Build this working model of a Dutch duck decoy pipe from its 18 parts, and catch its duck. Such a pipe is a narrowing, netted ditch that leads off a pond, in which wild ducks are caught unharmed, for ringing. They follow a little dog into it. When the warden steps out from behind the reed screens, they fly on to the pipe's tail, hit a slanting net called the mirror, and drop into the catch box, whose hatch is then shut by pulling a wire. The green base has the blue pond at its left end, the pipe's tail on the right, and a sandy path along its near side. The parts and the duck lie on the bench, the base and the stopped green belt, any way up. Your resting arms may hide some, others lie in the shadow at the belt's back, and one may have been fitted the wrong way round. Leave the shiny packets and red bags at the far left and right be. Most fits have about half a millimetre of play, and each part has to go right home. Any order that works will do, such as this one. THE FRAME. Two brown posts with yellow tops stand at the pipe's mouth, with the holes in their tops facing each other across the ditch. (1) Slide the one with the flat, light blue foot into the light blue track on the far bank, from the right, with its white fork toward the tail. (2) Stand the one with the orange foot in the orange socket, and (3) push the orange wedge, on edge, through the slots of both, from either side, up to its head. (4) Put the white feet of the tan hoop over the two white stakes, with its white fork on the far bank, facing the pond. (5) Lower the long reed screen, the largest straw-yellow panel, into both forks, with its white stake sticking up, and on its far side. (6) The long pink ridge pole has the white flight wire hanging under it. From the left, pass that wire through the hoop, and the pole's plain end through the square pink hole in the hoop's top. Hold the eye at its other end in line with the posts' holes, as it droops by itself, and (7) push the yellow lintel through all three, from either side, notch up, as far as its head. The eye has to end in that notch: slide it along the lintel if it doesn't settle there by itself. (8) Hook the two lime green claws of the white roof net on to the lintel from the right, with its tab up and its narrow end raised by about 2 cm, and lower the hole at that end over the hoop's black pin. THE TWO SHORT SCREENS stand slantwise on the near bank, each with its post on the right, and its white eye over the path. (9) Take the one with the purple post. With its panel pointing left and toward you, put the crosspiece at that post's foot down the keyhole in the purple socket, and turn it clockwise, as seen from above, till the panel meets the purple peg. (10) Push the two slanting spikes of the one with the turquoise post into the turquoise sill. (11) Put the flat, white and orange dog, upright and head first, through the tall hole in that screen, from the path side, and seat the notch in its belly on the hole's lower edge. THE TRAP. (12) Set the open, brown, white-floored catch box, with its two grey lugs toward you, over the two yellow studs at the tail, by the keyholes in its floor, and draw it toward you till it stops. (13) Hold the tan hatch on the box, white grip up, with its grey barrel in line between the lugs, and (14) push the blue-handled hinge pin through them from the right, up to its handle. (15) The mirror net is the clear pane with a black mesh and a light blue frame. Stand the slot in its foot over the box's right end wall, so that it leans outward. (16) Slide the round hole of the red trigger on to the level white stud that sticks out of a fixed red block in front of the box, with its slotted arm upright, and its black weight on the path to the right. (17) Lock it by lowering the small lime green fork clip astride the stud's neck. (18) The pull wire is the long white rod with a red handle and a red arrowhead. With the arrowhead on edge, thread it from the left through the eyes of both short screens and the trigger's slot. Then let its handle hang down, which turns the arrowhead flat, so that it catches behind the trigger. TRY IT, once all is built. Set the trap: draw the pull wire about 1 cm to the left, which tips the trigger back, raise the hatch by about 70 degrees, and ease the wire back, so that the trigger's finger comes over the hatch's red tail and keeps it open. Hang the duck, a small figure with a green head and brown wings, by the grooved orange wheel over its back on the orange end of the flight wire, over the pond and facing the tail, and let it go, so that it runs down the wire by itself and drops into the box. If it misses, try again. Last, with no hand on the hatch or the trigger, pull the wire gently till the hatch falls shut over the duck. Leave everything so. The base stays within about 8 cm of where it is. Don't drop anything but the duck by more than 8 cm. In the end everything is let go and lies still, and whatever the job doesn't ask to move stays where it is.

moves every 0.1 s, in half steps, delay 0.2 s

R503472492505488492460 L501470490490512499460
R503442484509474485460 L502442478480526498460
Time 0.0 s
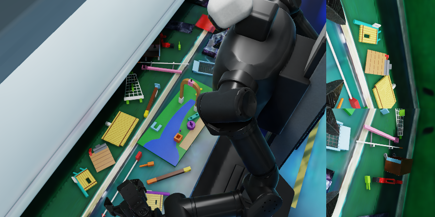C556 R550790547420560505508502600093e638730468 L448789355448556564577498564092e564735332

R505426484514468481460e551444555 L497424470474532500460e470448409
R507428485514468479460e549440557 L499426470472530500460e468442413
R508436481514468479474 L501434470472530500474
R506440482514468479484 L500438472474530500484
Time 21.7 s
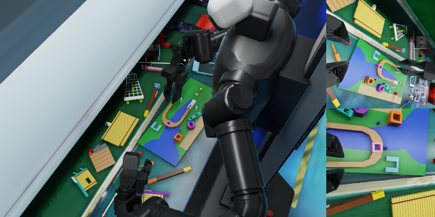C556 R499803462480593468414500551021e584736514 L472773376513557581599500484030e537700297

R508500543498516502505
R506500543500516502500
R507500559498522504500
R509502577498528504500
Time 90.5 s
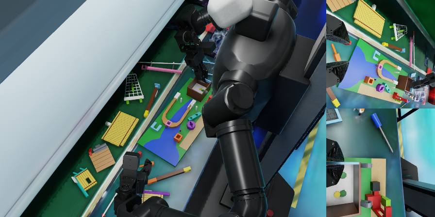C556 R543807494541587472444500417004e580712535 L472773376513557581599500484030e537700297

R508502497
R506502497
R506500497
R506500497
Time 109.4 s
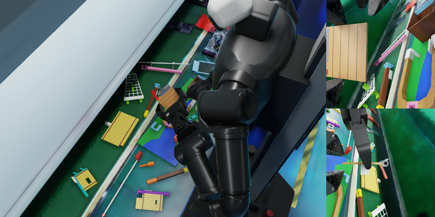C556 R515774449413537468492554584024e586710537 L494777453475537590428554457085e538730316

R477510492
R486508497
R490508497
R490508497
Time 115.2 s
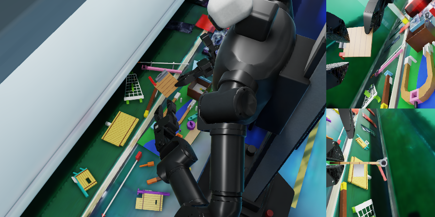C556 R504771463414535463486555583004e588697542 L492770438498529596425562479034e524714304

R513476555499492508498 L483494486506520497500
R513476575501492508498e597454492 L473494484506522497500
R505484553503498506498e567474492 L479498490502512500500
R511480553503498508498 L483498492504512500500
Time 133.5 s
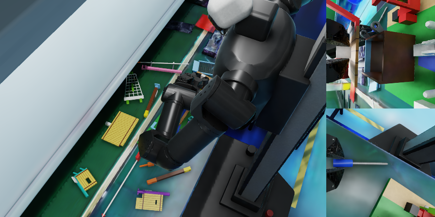C556 R576817506514589456401516501016e629703526 L539790489548556568418501557020e492738363

hold
R502500498500500500491
R502500500500500500491
R500500502500500500493
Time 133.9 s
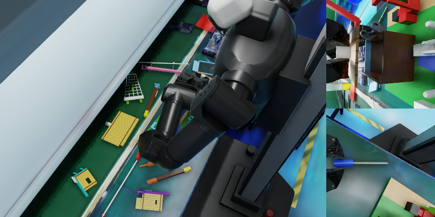C556 R576817506514589456401516501015e629703526 L539790489548556568418501557020e492738363

R500500502500500500493
R500500502500500500494
hold
hold
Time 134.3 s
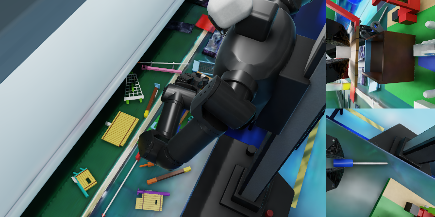C556 R576817506514589456401516501014e629703526 L539790489548556568418501557020e492738363

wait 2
R500476502500504502490
R498452502500508502490
R495456512499520506490
R496470518497532510490
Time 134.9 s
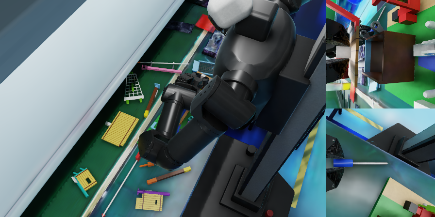C556 R575814506512589455401515503014e631700526 L539790489548556568418501557020e492738363

R496474522497538512490
R490468523499540512490
R484464521499540510490
R480462516499538510490
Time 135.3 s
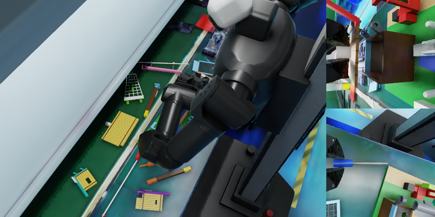C556 R574807509496588453404509525014e639696520 L539790489548556568418501557020e492738363

R473466506501538512490
R468472499503538512490
R478482496501522506490
R492492497500506502490
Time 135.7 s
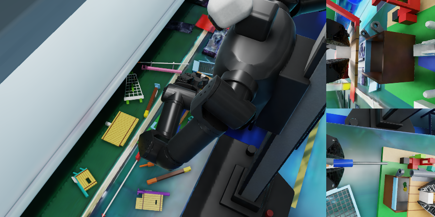C556 R569801512477587457414502551014e648696509 L539790489548556568418501557020e492738363

hold
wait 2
L500506500
L500510498500498502490
L500514498
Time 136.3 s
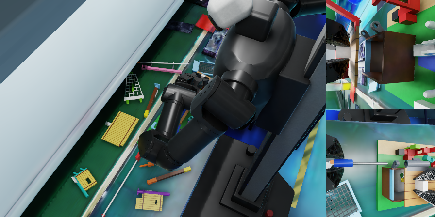C556 R567799512473587459417500556014e650697505 L539790489548556568418501557020e492738363

L502512496
L500512498
L502512498
L502510498
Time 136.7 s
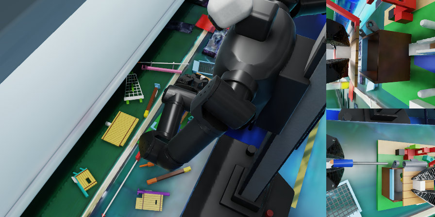C556 R568799512472587459417500556014e650697505 L538792489546556569417500556020e492738362

L504506498e492496505
L504502500e492494505
hold
hold
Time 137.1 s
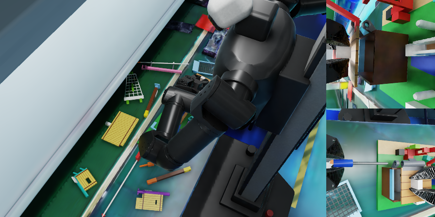C556 R568799512472587459417500556014e650697505 L538794489546556569417500556020e492738363

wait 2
L500502500498498502490
L500504500
L504500500
L502504500
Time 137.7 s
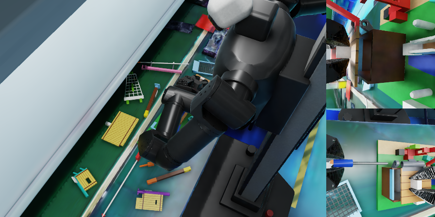C556 R568799512472587459417500556014e650697505 L538795489545557568417500555020e492738363

L504504504
L505504508
L505506507504500498490
L502510502508500495490
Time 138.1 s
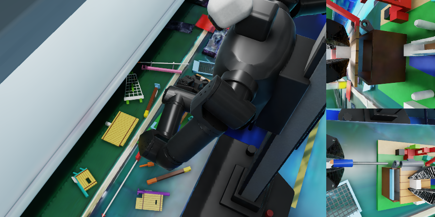C556 R568799512472587459417500556014e650697505 L539795489546557568417500555020e492738363

L500514496507500495490
L499514494e494496495
L499512494e492494497
L496514496502500500490
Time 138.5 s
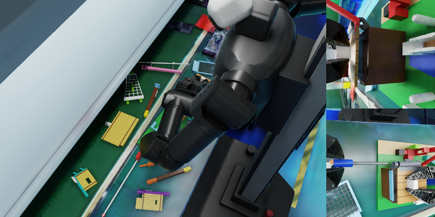C556 R568799512472587459417500556014e650697505 L539796490547552571417500555020e493738362

L496510498
L498508496
hold
hold
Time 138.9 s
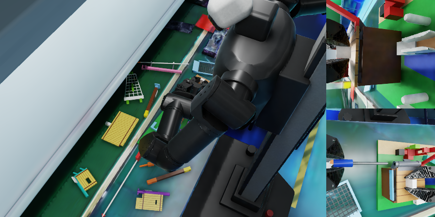C556 R568799512472587459417500556014e650697505 L539797489547551572417499555020e493738362

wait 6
R496500498
R493500493500498500490
R491500491
R489500493502496500490
R489502493
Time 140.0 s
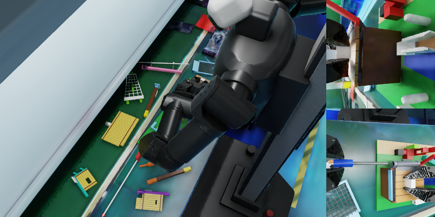C556 R567799511473587459417500556014e650697506 L539797489547551572417499555020e493738362

R491502493500496502490
R494502495
hold
hold
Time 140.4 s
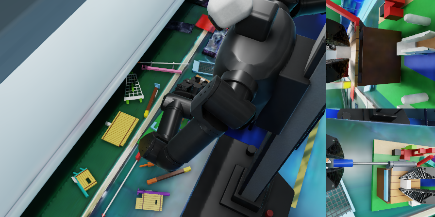C556 R565799509473587458416500553014e649697506 L539797489547551572417499555020e493738362

hold
hold
R500502502
R500502502502500498490
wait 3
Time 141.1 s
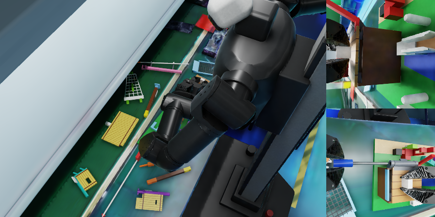C556 R565799510473587459416500554014e649697507 L539797489547551572417499555020e493738362

hold
R500502500
R500502496
R495500492
R491500487
R489500483
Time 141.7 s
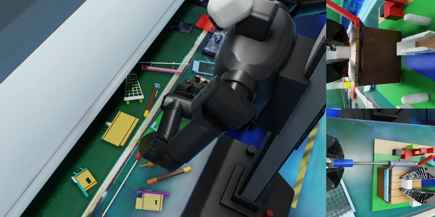C556 R565800509474587459415500553014e649697507 L539797489547551572417499555020e493738362

R488498481
R489496483
R495498490
R493500489
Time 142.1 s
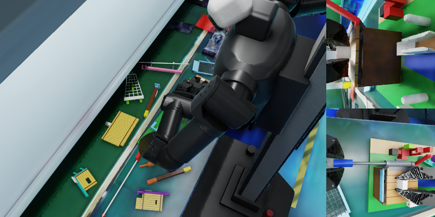C556 R563800507474587459415500553014e649698507 L539797489547551572417499555020e493738362

R493500487
R493498489
R493498489
R491498487
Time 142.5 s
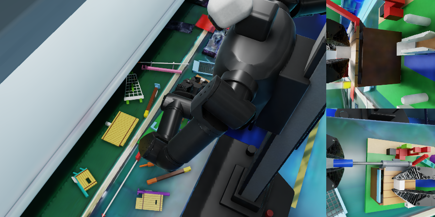C556 R562800505474587459416500554014e649698507 L539797489547551572417499555020e493738362

R493498491
R496500496
hold
hold
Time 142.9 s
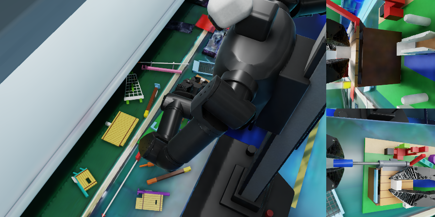C556 R561800504474587459415500553014e648698507 L539797489547551572417499555020e493738362

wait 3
R500500496500502500490
R503500492500504500490
R501500494
R500498496
hold
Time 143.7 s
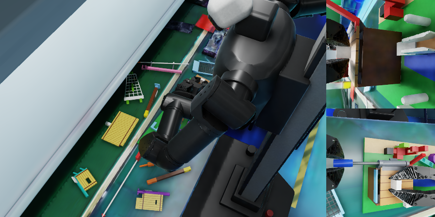C556 R561800503473588460416499555014e649698506 L539797489547551572417499555020e493738362

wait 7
R502500498
hold
hold
R495500492
R491500485
R488500481
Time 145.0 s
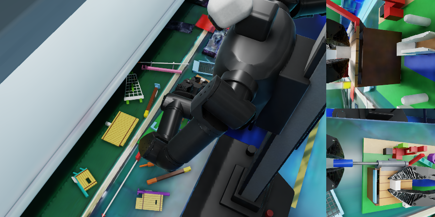C556 R561800502473587460417500555014e649698506 L539797489547551572417500555020e493738362

R489502483
R493502489
R495502492
R495504490
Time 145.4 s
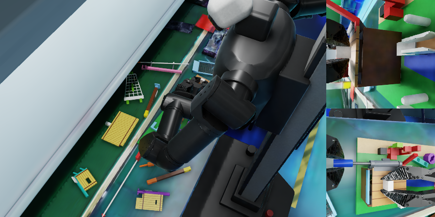C556 R559799499473587459416500555014e649699506 L539797489547551572417499555020e493738362

R493504489
R496502496
R498502496
R497504494
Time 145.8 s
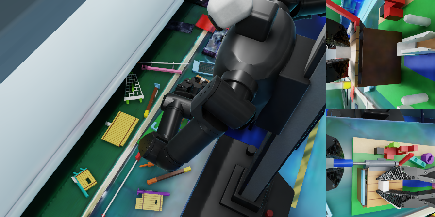C556 R557799497473587459416500555014e648700506 L539797489547551572417499555020e493738362

R495504492
R497502492
R498502496
hold
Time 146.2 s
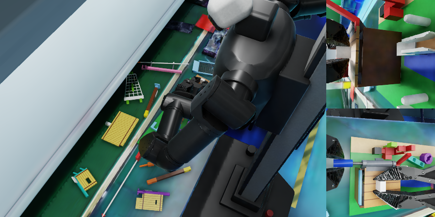C556 R557799496473587459416500555014e648700506 L539797489547551572417499555020e493738362

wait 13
R500504500
R500504498
R497502492
R495502488
R493502485
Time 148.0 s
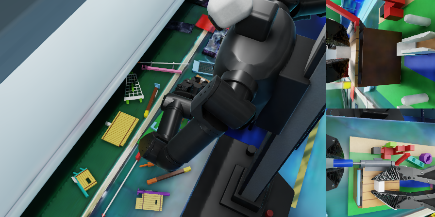C556 R556799495473588460416500555014e648700507 L539797489547551572417499555020e493738362

R493500485
R493500485
R491500485
R491500483
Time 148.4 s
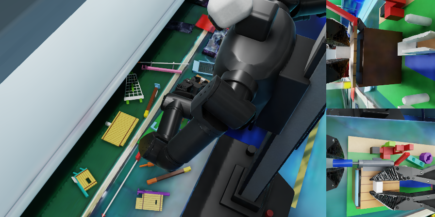C556 R555800494474588460416500555014e647701507 L539797489547551572417499555020e493738362

R490498481
R491498483
R491498483
R491498483
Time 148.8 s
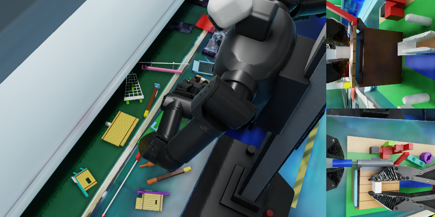C556 R555800494474588461417500555014e647701507 L539797490547551572417499555020e493738362

R491496485
R493496485
R493496485
R493496485
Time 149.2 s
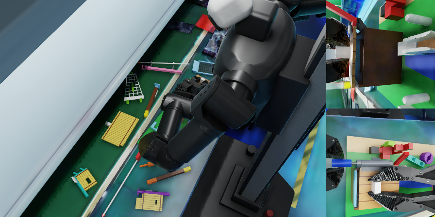C556 R555800493474588461417500555014e647702507 L539797490547551572417499555020e493738362

R493496485
R493496485
R493496485
R493496485
R493496485
R493496485
R497496490
R499496494
R502496498
R504498502496502502490
R504498502
hold
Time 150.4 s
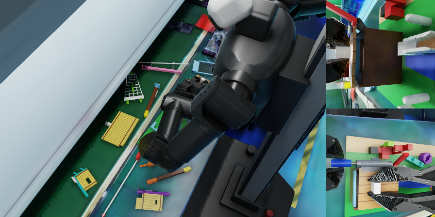C556 R555800493473588460416499555014e647701507 L539797490547551572417499555020e493738362

R498498496
R495498492
R493498489
R493498487
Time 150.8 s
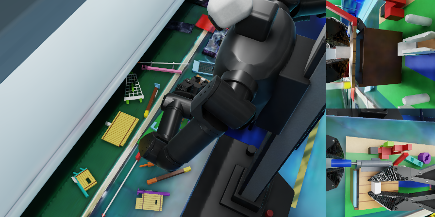C556 R555800493473587460417500556014e647701507 L539797489548551572417499555020e493738362

R491498485
R488498481
R490496481
R489496483
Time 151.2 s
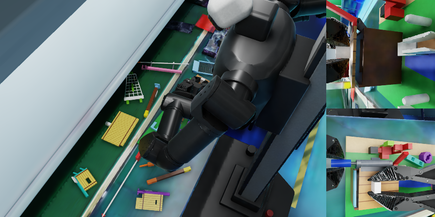C556 R555800493474588461417500556014e647702507 L539797489547551572417499555020e493738362

R489496483
R489494483
R491494485
R491494485
